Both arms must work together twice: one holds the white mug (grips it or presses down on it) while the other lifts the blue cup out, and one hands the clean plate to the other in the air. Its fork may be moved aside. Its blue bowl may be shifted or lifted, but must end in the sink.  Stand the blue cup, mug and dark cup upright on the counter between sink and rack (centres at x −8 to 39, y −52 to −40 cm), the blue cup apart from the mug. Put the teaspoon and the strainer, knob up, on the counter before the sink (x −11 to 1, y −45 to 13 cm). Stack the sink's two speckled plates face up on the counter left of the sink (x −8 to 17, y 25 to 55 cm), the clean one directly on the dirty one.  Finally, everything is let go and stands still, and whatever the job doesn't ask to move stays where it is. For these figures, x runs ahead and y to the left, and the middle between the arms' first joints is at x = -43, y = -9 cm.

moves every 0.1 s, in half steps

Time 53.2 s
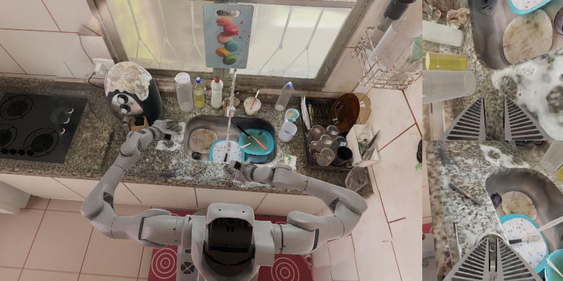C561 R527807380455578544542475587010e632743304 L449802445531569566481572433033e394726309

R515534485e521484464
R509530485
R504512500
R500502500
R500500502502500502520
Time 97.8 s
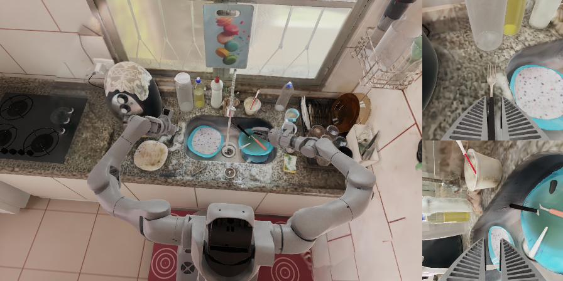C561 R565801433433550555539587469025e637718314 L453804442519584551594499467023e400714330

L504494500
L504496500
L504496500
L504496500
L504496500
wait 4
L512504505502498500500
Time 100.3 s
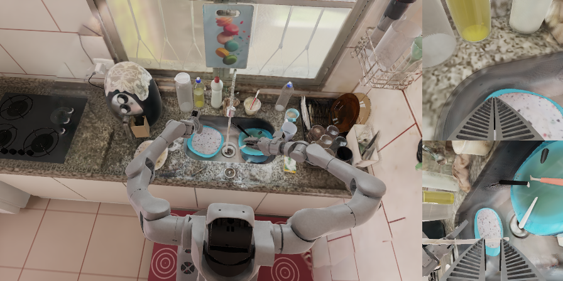C561 R552806415439564547553577463025e640716308 L487829461516581557596499473000e427732350

R453520458493498487500 L526554526
R449522466493498487500 L520554521
R442530478491502489500 L509554515
R439536489491504493500 L505554514
R438546499494506494500e473532544 L506542500
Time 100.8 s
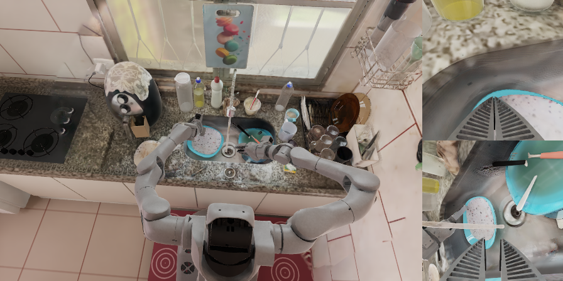C561 R540813411447572544559569458025e638717314 L491842465517580557596499473000e437734353

R440548509494508494500e468542547 L513532485
R444556506492510497500 L512532473
R451552510492510499500 L512530471
R465532511496506498500 L506520479
R471524510496504498500e475536516 L505516484e497522486
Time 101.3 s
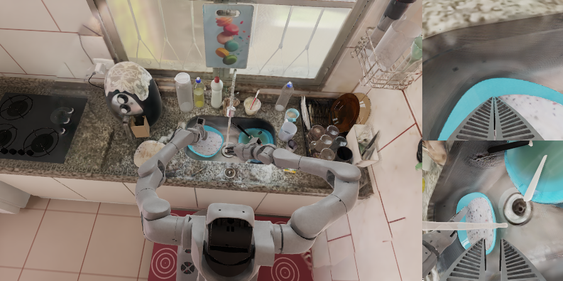C561 R529822414452576544558565451025e630725323 L493847461517580558596499474000e437738351

R473522512496506500500e477540510 L505512484e495522484
R480534502496506498500 L508520475
R482526501 L507516481
R483514507 L501512486
R490508505e490524497 L499512488
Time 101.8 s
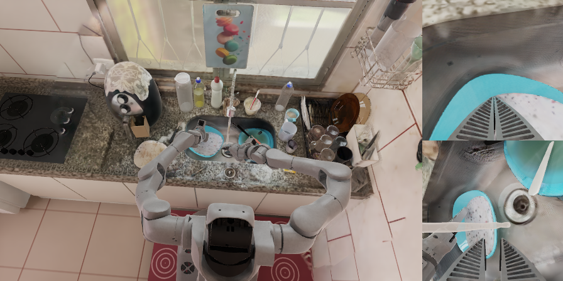C561 R524827416453577544557564448025e626731326 L495848459517580558596499473000e436741349

R490504507500502500500e490528495 L499512486
R494516496 L501512484
R492514499498502498500 L501514484
R492506507 L503512484
R492506507e490522497 L503512484
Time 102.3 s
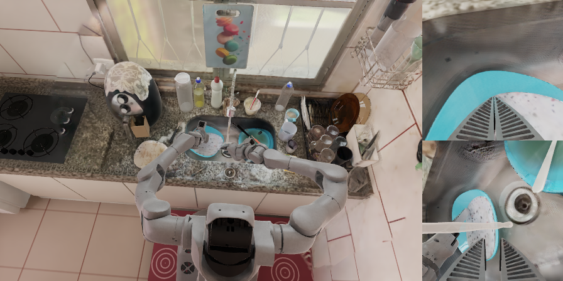C561 R523828417455577545556564447025e623735326 L495849457517580558596499473000e435742348

R492506507500502500500e490526495 L503514484
R493514492 L501512486
R496506494 L501512488
L499512490
R500498504 L499510492
L499510492
L499510492
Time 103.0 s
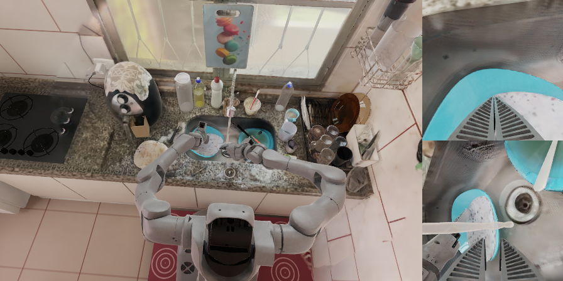C561 R522830417455577544556563446025e622738326 L496849456517580558596499473000e435742348

L499510492
L499510492
L499510492
L497510492
L497510492
L499508492
L499508492
L497510492
R492508503498504498500 L497510492498500500490
R482514503496508496500 L499508492
R468524506492510495500 L499508492
R460534507489510493500 L498510494
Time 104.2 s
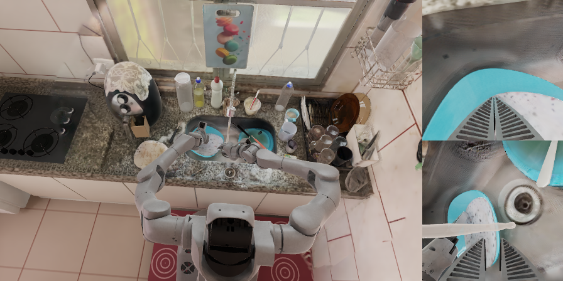C561 R519833419461581544555559441025e617740329 L496849456517580558596499474000e435742348

R463536511494506496500e449544510 L498510494
R469536510e459548493 L497508492
R480540498500498504500 L497508492
R480526500502498506500 L499510492
R489516493500498504493 L499510492
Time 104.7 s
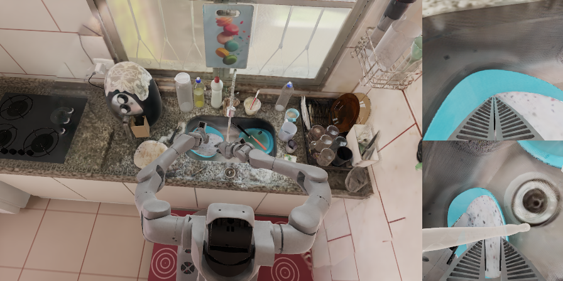C561 R513838424460579547553561441023e609747329 L496849457517580558597499474000e435742348

R497510488500498504493 L499510490
R499504486504498506486 L499510490
R501500488507498508490e518518469 L499510490
R501500490507500508490e514516473 L499510490
R501506486504500506500 L499510492
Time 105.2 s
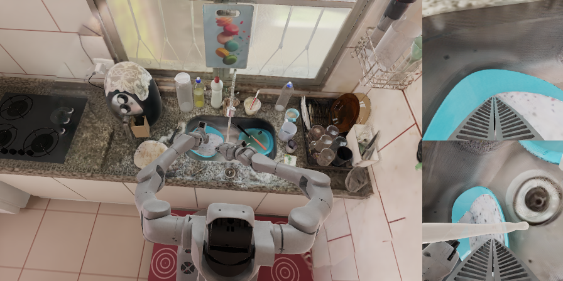C561 R513837423456574550550567445000e612750325 L496849457517580558596499474000e435742348

R501504492 L495500490
R502504496 L491490491
R500504496 L479464494
R500504496 L472442496
R500504496 L476456498
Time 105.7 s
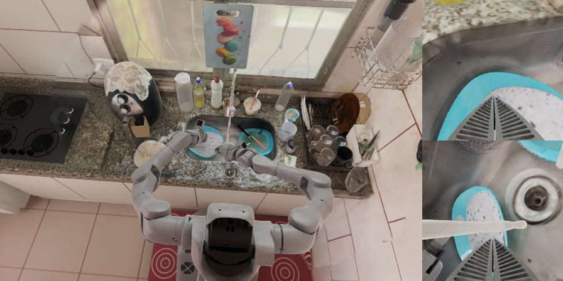C561 R513838422456574551549568445000e612750324 L493841455517580557596499474000e429740346

L472458496502506502500
L465446495504510502500
L460440497506510504500
R498492498 L458442495508516505500
R496486498500500502500 L460444495510520505500
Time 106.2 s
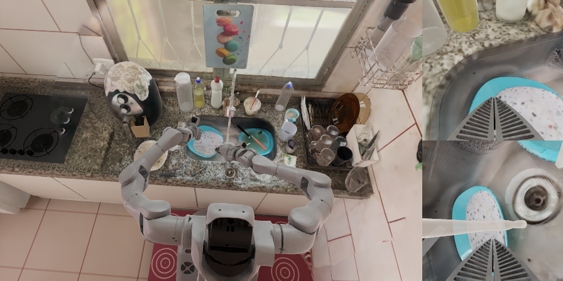C561 R513837422456574551549568445000e613750324 L486828453522578559593501463000e418734342

R494482498 L454450500511518507500e452474472
R496486500 L470472500506510506500e475488482
R490466503504500504500 L471472494506514506500
R486446505507500508500 L463456493510522505500
R489446509508500505500 L460456499510516505500
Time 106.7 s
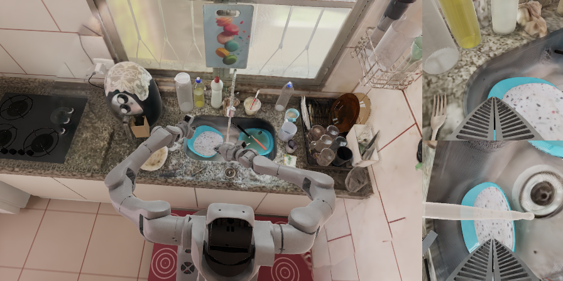C561 R511831421453571552548570447000e614749323 L478818451529575560586508450000e409727337

R495458510506502504500e505504492 L470470502506508506500
R497474508e499508492 L488484503504504504500
L494492504
L498498502
R500494506
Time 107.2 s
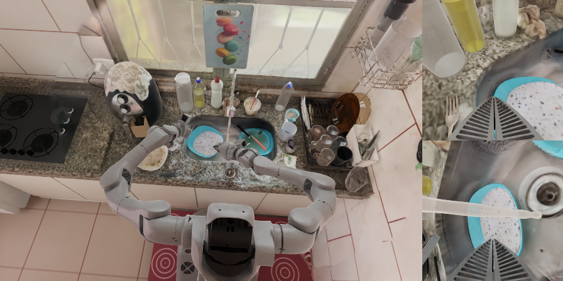C561 R510827422452569554546572448000e615750322 L476815452529574561585510448000e406725335

R500494506
R500496504
hold
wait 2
L500498500498496498500
L500496502496492498500
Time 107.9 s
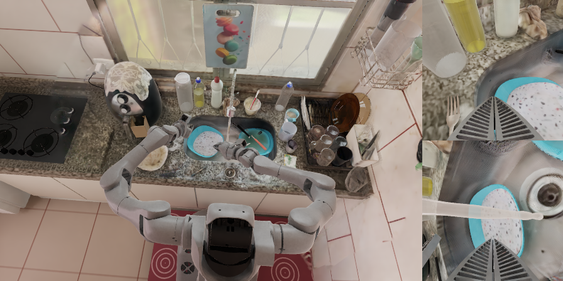C561 R510827422453569554546572448000e615750322 L476815452528574561585510449000e407725335

L504490502490482495500
L504482504487474493500
L515488507487472493500
L523502506485470491500
L537526509487478493500
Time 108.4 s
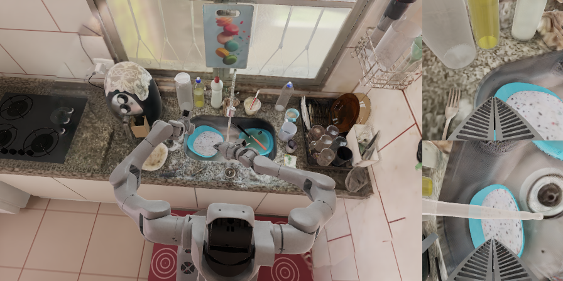C561 R510827422453569554546572448000e615750322 L477814453518579559595501469000e413730340

L545546513492488497500
L547556512496494496500
L542554519
L539556517
L539554515
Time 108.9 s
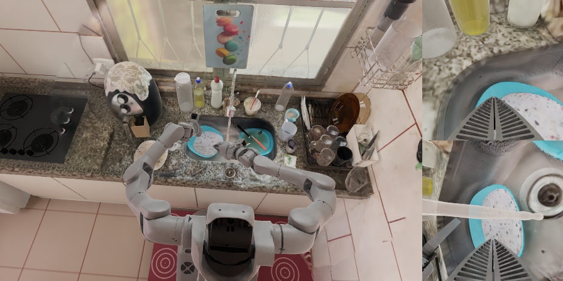C561 R510827422453569554546572448000e615750322 L487829456517580557596499473000e424736346

L539554515
L537556517e549526514
R506502496500496500514 L529554516e547522512
R511504493498494498507 L525558508
R527508488496488496510 L511554507
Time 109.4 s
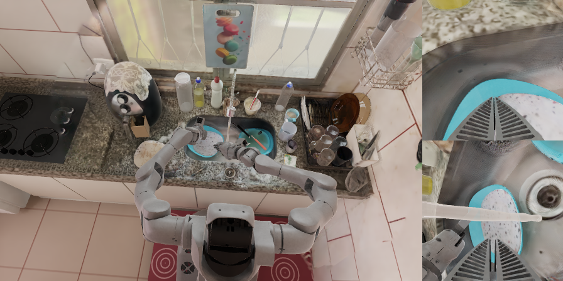C561 R511827422451570552549572450008e616749322 L493844460517580557596499473000e434740349

R535512481496484496505 L505542512
R531512486496488496500 L503526508
R525512486496490498510 L508512497
R523510484496490498510 L507510485
R523512484496492498506 L508514479
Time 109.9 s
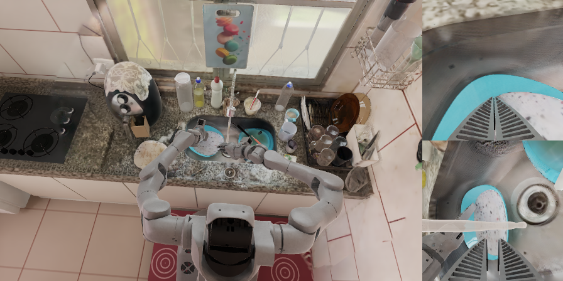C561 R518828419448572546556569454019e621745321 L495848460517580558596499473000e437742349

R517508487496492498500 L504514480
R513508487496494498500 L503514482
R509506491 L503512482
R507508489498498500500 L502510480
R507508489498496500500 L502510480
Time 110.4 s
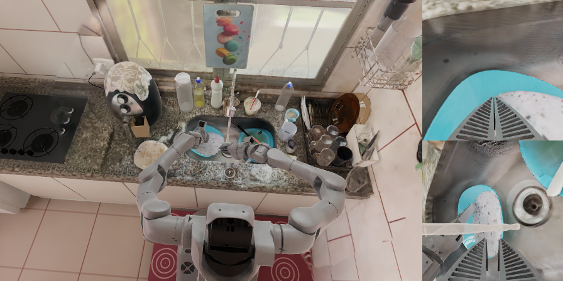C561 R521829418447573543558568455020e622743321 L496849458517579558596499473000e436743348

R507508489 L503510482
R507506491498498498500 L503508482
R503506492 L501508486
R500504494 L499506490
R499506492 L497506492
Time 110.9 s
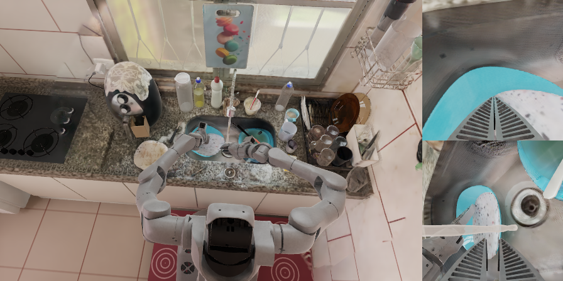C561 R522829418447574542559567456020e622743321 L497850456517580558596499473000e436744347

R499506492 L497506492
R499506492 L498506494
R500502494 L498504494
R500502496 L498504494
L498504496
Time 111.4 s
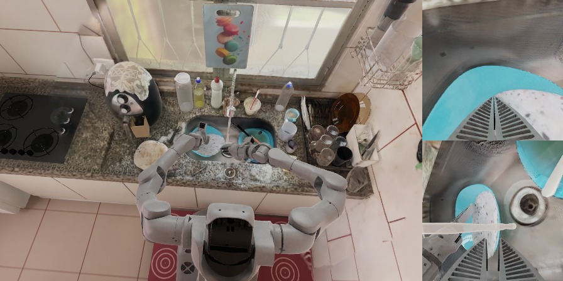C561 R522830417447574541559567455020e622743321 L497850456517580557596498473000e436744347

L498504498
L498504498
L498502498
L498502498
L498502498
L498502498
L498502498
L498502498
L498502498
R494508502500496500500 L498502498
R490514505500492500500 L498502498
R483524511500490500500 L498502498
R479526516502490500500 L498502498
R483518513502492500500 L498502498
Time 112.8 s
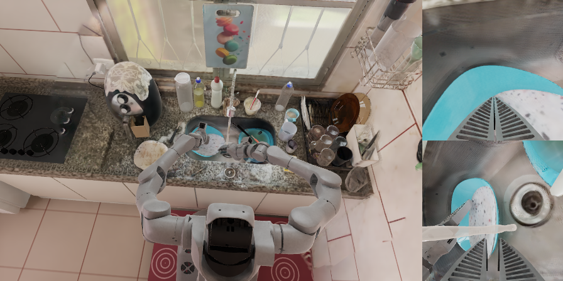C561 R519835418444574537561567458020e618744324 L497850456517580557596498473000e436744347

R485514513 L498502498
R487514515 L498502498
R487512511504498502500 L498502498
R490510507 L498502498
R490510505 L498502498
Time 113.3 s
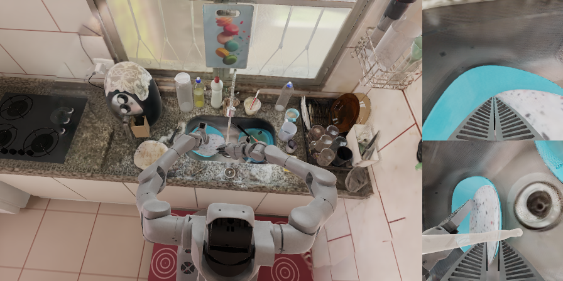C561 R516838420443573537561568460020e615746326 L497850456517580557596498473000e436744347

R490506507502500502500 L498502498
R489504507 L498502498
R492504505504500502500 L498502498
R496500504504498504500 L498502498
R500498504504500504500 L498502498
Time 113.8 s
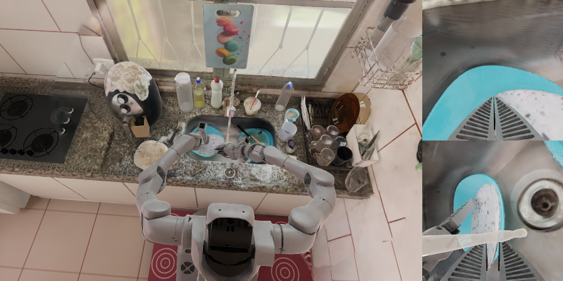C561 R514838421441571538559571461020e614747325 L497850456517580557596498473000e436744347

R504496504506500506488
R504494502509500509488
R504496502507500508487 L500504498
R504498500504500504494 L500504498
R502498500504500502495 L498504498
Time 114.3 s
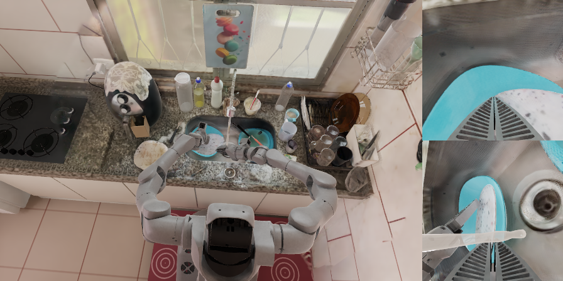C561 R515837421437566542555575463005e616748323 L497850456517580557596498473000e436744347

L498504498
L496504498
L496504498
L496504498
L496504498
L496504498
L496504498
L496504498
L496504498
L496504498
L496504498
L496504498
L496504498
L496504498
R496488502 L492492499
R492478503502498502496 L488482497
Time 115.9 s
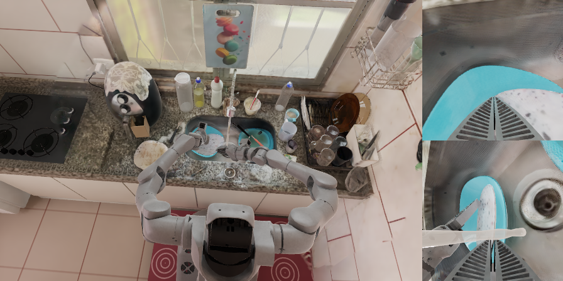C561 R514837420437565542554576464004e617748322 L496849455517581557596498473000e434744347

R488456505504498506496 L476456498
R485440507507500510497 L472432500
R487446509507500508497 L466426501504506502500
R495464510506502504497 L464430499506510504500
R499474512504502504497 L464434501506510504500
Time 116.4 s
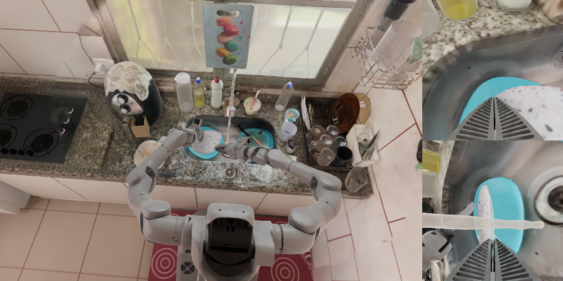C561 R511828420433561543551579467003e619746321 L489835453518580557595500469000e424739343

R501482512 L464436499510516503500
R501490508 L464438499512522503500
R501492508 L458444501510518505500
R501492508 L472466504506510506500e475488484
R499492508 L480468506508508503500e481492485
